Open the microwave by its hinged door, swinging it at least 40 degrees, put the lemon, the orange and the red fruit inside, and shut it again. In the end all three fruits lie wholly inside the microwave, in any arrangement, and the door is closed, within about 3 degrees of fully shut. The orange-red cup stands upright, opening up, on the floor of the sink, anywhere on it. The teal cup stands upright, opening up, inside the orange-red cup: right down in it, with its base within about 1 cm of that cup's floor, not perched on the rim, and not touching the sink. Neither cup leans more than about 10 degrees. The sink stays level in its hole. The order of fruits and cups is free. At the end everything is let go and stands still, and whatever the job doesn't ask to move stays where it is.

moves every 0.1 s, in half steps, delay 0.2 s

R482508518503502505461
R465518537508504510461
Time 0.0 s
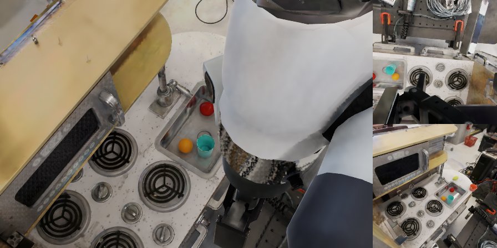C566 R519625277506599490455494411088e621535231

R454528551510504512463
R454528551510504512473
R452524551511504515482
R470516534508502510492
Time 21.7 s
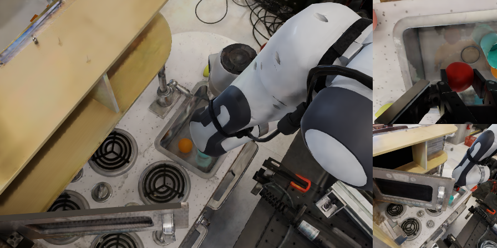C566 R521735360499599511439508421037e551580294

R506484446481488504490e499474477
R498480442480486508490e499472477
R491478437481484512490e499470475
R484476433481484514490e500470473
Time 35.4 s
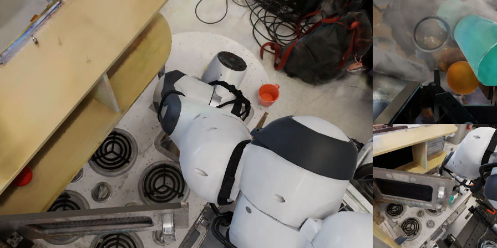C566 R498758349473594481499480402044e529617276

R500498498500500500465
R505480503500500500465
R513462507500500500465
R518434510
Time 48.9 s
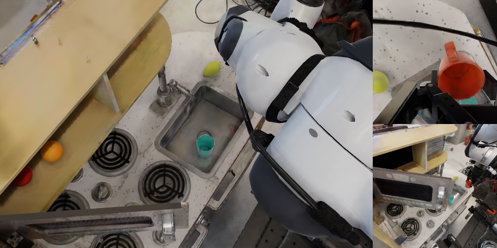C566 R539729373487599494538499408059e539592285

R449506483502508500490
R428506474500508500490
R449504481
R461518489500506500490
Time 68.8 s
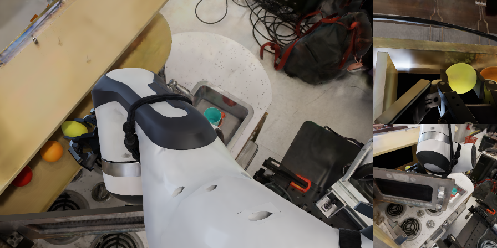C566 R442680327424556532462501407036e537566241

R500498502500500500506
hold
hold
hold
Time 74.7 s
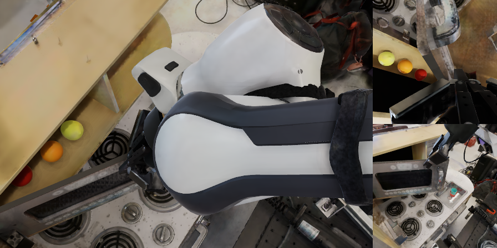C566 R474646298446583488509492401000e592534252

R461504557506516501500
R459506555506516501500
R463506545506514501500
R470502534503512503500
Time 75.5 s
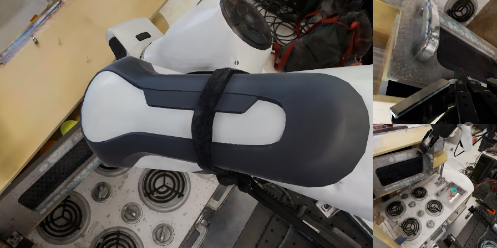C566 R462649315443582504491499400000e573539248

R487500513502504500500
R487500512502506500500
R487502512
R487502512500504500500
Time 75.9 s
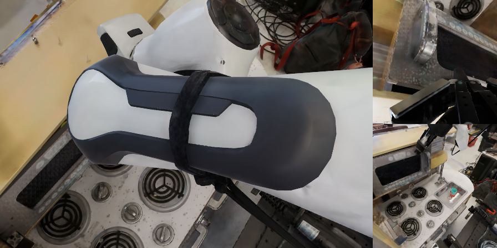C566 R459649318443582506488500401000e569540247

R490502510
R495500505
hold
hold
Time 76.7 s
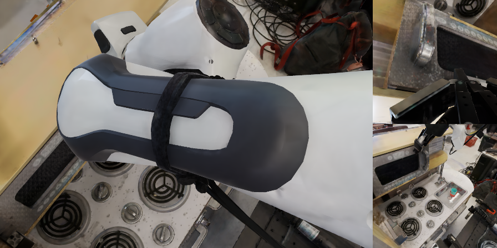C566 R457648319443582508486500401003e570540247

R545440471500500500540
R541446474498500500540
R533460481500500500540
R526472485500500498540
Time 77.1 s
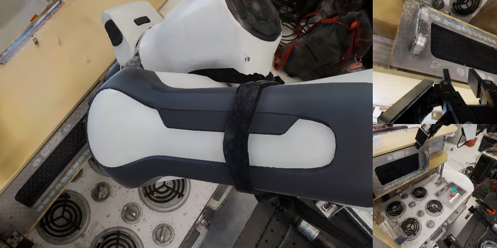C566 R464636315442581508486500401039e583536250

R524470485500502498540
R517480489500500498531
R509496498500500500522
R500506498500500500513
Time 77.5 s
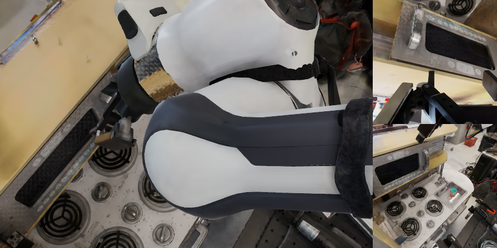C566 R469630312443582508486500401075e595534254

hold
hold
hold
hold
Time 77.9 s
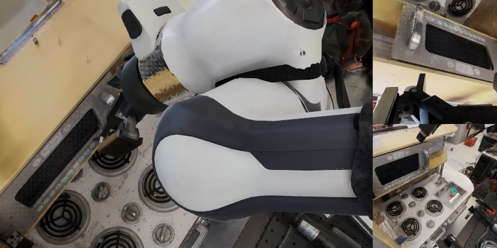C566 R469631312443582508486500401087e596534254

hold
hold
hold
hold
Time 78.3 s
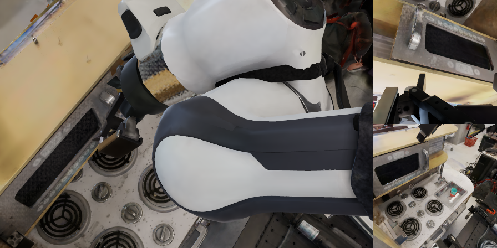C566 R469631312443582508486500401087e596534254

hold
hold
hold
hold
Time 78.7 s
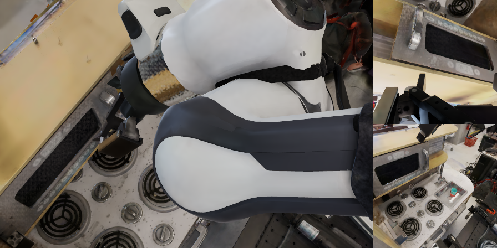C566 R469631312443582508486500401087e596534254

hold
hold
hold
hold
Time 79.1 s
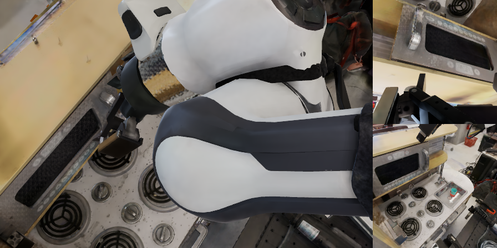C566 R469631312443582508486500401087e596534254

done
